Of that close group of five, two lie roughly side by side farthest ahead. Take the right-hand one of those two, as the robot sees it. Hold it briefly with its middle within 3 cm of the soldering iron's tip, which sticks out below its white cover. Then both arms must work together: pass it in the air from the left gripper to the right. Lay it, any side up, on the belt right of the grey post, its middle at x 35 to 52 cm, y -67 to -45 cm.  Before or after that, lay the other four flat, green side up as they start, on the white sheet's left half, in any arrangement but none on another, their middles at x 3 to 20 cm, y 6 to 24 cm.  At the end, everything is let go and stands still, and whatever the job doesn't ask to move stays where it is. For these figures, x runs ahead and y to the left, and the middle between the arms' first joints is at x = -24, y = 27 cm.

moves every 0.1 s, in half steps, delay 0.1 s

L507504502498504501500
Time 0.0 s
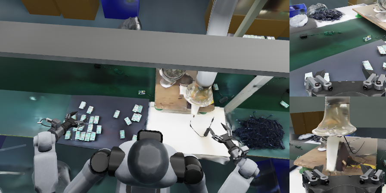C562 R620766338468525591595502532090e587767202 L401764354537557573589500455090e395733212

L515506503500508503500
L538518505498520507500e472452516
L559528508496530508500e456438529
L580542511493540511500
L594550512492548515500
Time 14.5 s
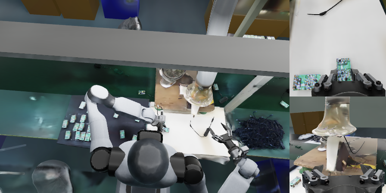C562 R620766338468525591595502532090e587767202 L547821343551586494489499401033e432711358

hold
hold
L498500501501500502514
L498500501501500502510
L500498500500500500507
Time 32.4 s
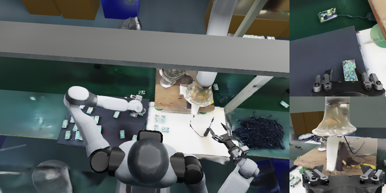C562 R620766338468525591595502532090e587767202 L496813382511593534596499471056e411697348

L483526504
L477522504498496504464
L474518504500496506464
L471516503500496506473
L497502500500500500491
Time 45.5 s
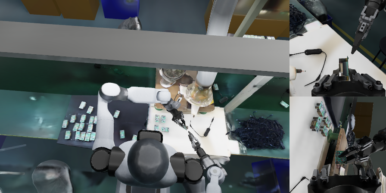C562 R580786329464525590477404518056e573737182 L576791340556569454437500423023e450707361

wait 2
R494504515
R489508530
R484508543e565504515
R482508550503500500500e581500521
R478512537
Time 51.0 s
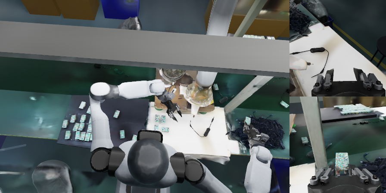C562 R692789349528550582595498469030e625731212 L566777349556569454437500423050e438706359

hold
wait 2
R513502510502502499490
R525504518502506499490
R552510537502514499490
R572514551502520499490
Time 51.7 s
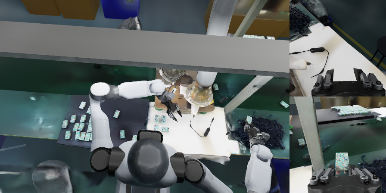C562 R696789352531549581594498465030e627731216 L566777349556569454437500423050e438706359

R585518567503524497490
R595524572503526497490
R585534582502520499490
R578542589499516498490
R538556576497506503490
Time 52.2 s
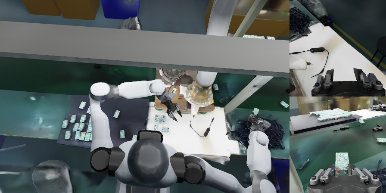C562 R717795372546546576585500448030e639726241 L566777349556569454437500423050e438706359

R539536546496504495490e519370675
R549542542492506491490
R530542535492502494490
R514554554492498496490
R529562572
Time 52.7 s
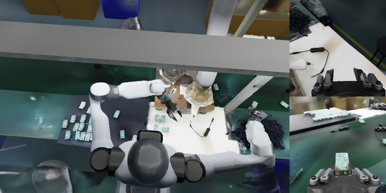C562 R725803388550546573583499444030e642708282 L566777349556569454437500423050e438706359

R520562583
R524564550
R528558521
R520548514
R517532504
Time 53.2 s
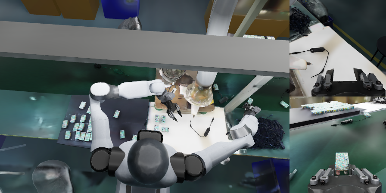C562 R729819403550547573583499444030e635725304 L566777349556569454437500423050e438706359

R511518501
R507504499
R502504499
R502502496
hold
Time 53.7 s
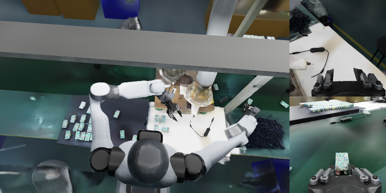C562 R731822404550547573583498444030e632733307 L566777349556569454437500423050e438706359

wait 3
R502502499500500500530
R502500499500500500530
R498500501500498500523
R497500503500500500507
R501500502
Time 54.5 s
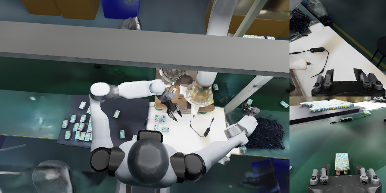C562 R731822404550547573583498444058e632733307 L566777349556569454437500423050e438706359

hold
hold
R495488488
R489478481
R480460467
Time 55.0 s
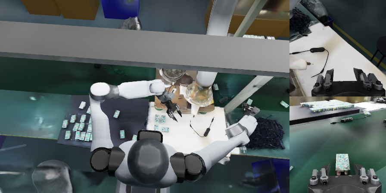C562 R730820403550547573583497444059e634728305 L566777349556569454437500423050e438706359

R469450461e538408431
R465446459e537418417
R463446466504500505500
R468464480
R483480486
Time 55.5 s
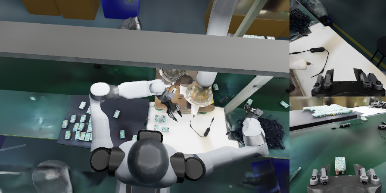C562 R724807393550547573583497445059e641710291 L566777349556569454437500423050e438706359

R492492494
R497498497
hold
hold
hold
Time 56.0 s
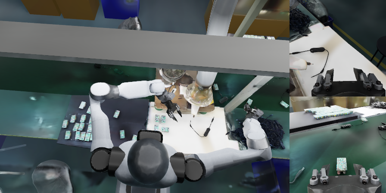C562 R722805392550547573583498445059e642707287 L566777349556569454437500423050e438706359

hold
hold
hold
hold
hold
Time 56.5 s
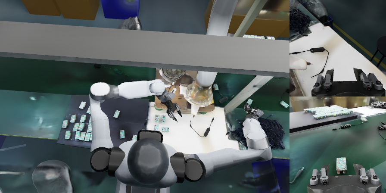C562 R722806392550547573583498445059e642707287 L566777349556569454437500423050e438706359

hold
hold
hold
hold
hold
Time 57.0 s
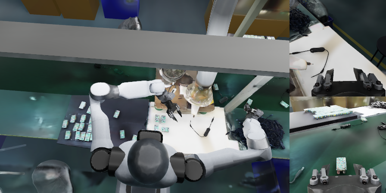C562 R722806392550547573583498445059e642707287 L566777349556569454437500423050e438706359

done
